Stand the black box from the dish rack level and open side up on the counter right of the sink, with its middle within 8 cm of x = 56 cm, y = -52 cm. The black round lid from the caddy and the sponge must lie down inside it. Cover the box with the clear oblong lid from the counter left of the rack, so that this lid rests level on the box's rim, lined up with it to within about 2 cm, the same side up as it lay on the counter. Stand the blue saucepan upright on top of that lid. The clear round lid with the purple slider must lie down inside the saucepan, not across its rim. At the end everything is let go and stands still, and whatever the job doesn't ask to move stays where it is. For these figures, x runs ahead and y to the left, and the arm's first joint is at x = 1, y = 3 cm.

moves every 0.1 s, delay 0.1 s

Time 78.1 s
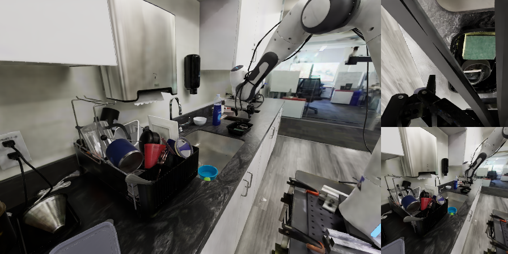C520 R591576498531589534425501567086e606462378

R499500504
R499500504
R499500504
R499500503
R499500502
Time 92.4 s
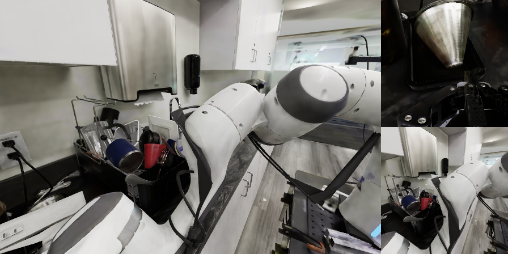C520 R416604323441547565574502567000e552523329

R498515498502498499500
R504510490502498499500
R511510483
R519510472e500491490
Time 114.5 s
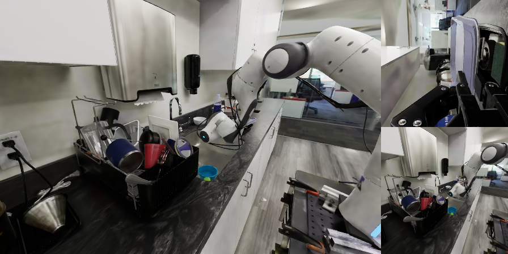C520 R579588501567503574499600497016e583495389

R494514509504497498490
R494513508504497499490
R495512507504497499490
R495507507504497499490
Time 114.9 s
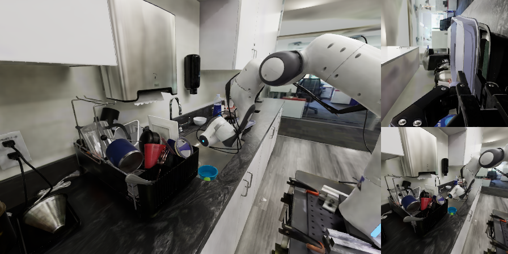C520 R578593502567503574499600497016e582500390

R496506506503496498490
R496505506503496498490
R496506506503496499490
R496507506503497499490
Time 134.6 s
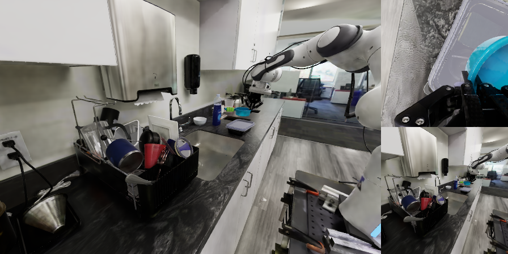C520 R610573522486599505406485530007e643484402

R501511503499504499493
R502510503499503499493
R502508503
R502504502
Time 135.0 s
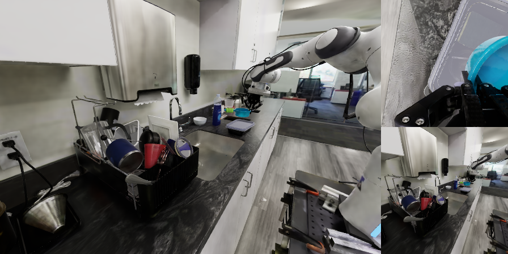C520 R610576522486599504407486533007e642485403

R501501501
R501498500
R501498500
hold
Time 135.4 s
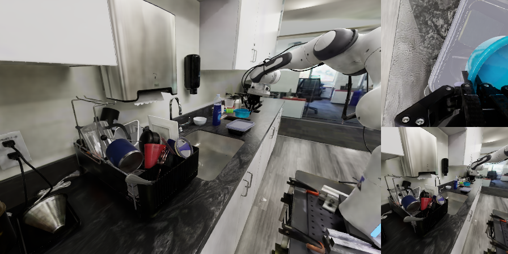C520 R610576523486599504407486534007e642486404

hold
hold
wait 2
R501511499
R501520499
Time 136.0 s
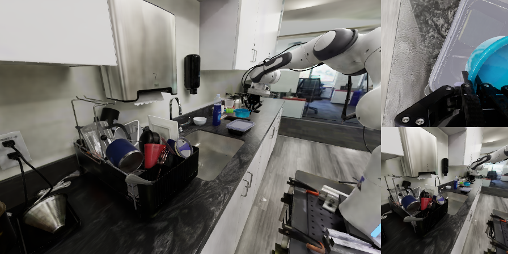C520 R610576523487599504407486533007e642487404

R500526499
R499528500
R499520502
R498516504
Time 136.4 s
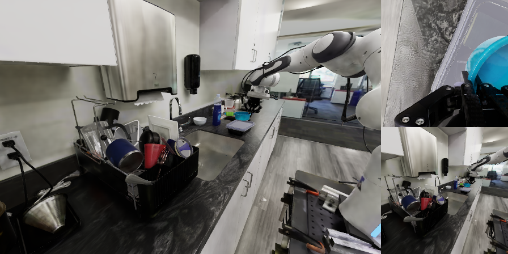C520 R611582521488599502407488533007e642489405

R498513504
R499512504
R499513504
R499511504
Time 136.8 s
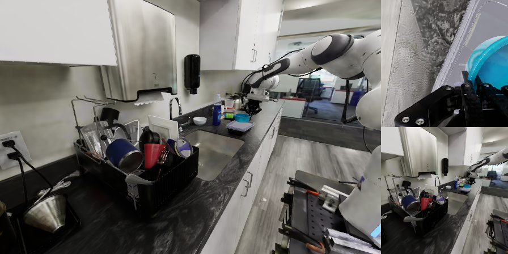C520 R611586521488599502406488533007e642490405

R498511504
R498511504
R498511504
R498509504
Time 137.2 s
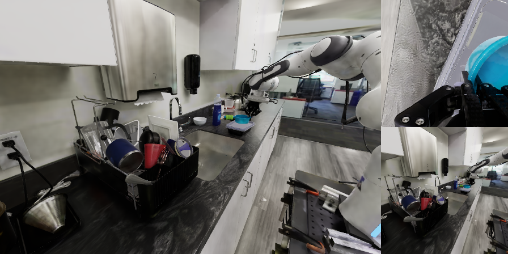C520 R611588521488599502406488533007e642491406

R499506504
R499504504
R499503504
R499503504
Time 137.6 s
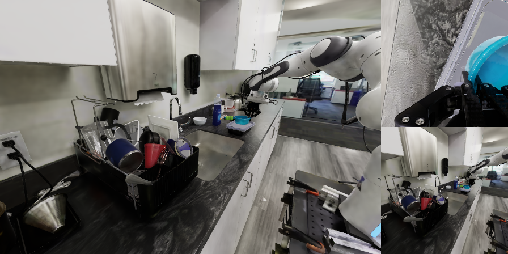C520 R611589521488599502406488533007e642492406

R499503504
R499503502
R499503500
hold
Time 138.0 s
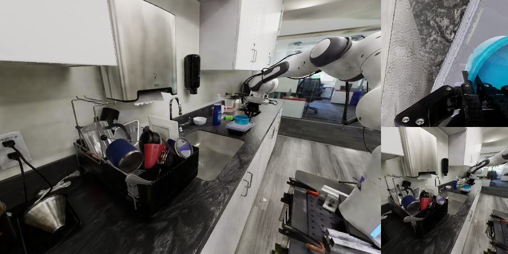C520 R610590523487599504407487533007e642492406

hold
R501499499
R501498499
R501498499
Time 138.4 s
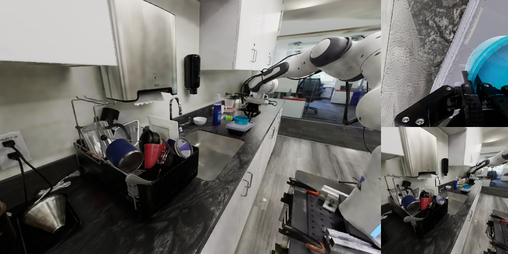C520 R610590523487599504407486533007e642492406

R501498499
R501498499
R501498499
R501498499
R501498499500500500525
R501498498500500500525
R500499498500500500525
R500500498499500500515
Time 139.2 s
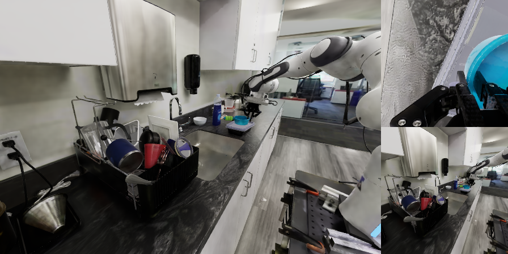C520 R610590523487599505407486533022e642492406

R499501498499500500505
R499501499
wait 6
R501489499
R502477499
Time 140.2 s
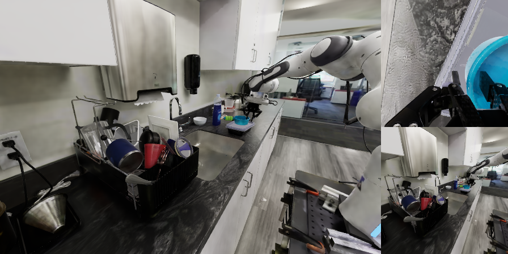C520 R611590522487599504407487533032e642491406

R503463496
R503452493
R499446482
R495444471
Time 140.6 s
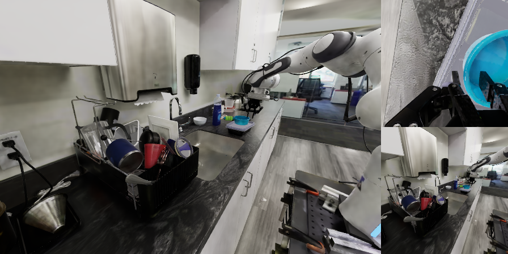C520 R612581522489599505407488533032e643487404

R492445461
R492446454
R495462462
R498478472
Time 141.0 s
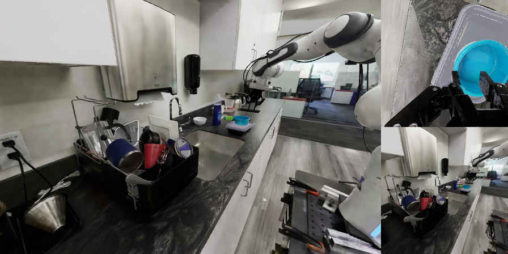C520 R609565515488599505407487533032e644476397

R500492482
R499501489
R498502494
R497500497
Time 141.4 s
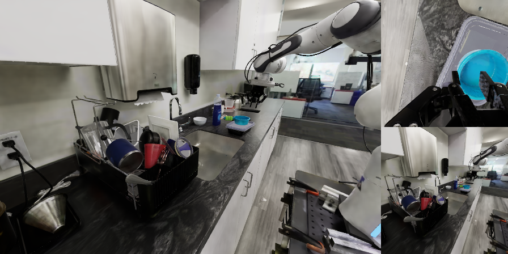C520 R610561510489599503406489533032e644470393

R497497499
R497496501
R498497502
R499499502
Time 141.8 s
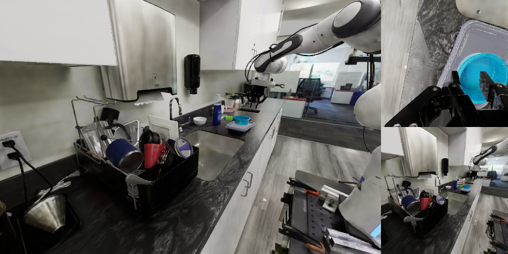C520 R609561509487599503407487534032e644469392

R499500502
R500501502
hold
hold
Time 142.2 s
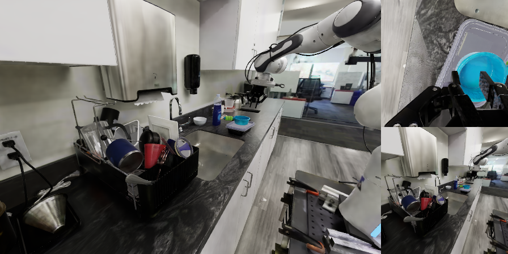C520 R609561509487599504407487534032e644469392

hold
R494500499e497499500
R474497492499500500500e490497499
R445494481497500499500e478494497
R411489466496501497500e464489494
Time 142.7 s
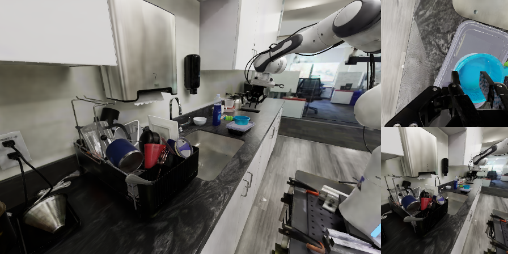C520 R606561509486599503407486533032e643469392

R382483447494502495500e451484488
R410485454495503495500e460486488
R403482438494503493500e456484482
R398480421493505492500e453482476
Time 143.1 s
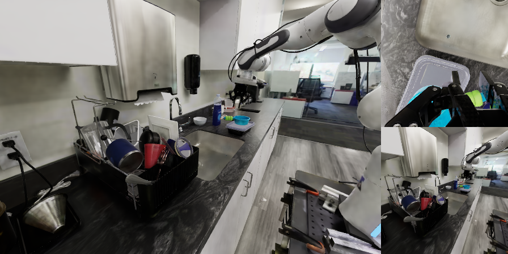C520 R573557497487599500406488532032e631466390

R381478395492506490500e446480468
R412482416494505491500e458484473
R412480400495505489500e457482466
R417478386496506488500e460481459
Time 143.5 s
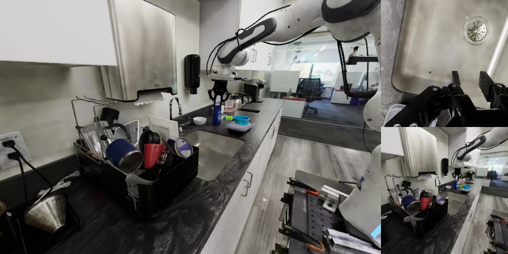C520 R538552471492600494406494533032e618461383

R444484414497506490500e471486468
R440482396499505489500e470484461
R445480383499506489500e473483455
R446479365500507488500e474483449
